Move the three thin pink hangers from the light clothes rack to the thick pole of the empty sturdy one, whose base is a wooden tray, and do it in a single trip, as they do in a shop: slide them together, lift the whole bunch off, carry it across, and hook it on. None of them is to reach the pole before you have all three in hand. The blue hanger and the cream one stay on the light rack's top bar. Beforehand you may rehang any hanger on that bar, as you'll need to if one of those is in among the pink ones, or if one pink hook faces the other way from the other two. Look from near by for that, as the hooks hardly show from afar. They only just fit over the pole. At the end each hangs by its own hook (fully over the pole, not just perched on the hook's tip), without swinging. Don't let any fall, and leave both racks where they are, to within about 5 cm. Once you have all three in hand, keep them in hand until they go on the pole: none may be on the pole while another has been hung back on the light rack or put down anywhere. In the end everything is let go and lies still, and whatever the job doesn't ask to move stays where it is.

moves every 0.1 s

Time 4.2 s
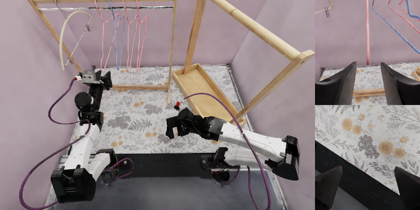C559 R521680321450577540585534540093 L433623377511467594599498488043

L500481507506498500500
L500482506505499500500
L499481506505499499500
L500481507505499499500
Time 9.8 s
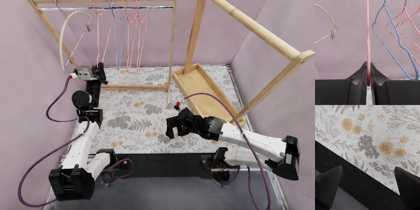C559 R521680321450577540585534540093 L434609376510454588599500489003

L500503501
L500502500
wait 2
L500502501
L499502501
L500502501
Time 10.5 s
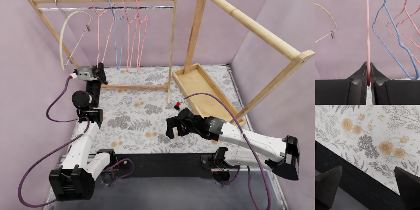C559 R521680321450577540585534540093 L434610376510454588599500489003

hold
hold
hold
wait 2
L497502493501496500498
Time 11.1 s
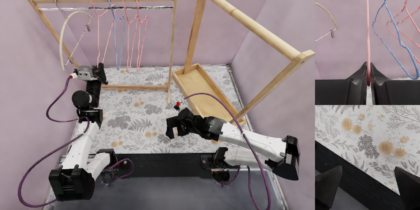C559 R521680321450577540585534540093 L434610376510455589599500489003

L495503486502492500498
L499507476503491500498
L504506470504491500498
L506510466504491500498
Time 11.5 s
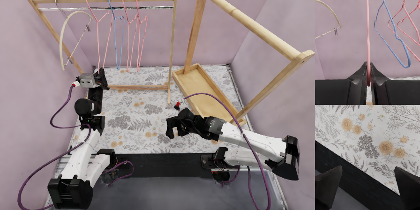C559 R521680321450577540585534540093 L435613369505453588600499494003

L504515466503491500498
L500527473498490500498
L498537482493489500498
L498543488489488500498
